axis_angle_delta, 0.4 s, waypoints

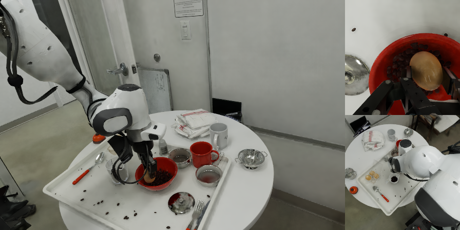R 577 -58 71, 0 0 -100, 41 91 0, 41. Camera 154 -534 620, 70 54 -46, 55 -82 -13

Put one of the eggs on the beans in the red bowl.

rotation: -0.14 0.99 -0.03 0.3; gripper: 0.6
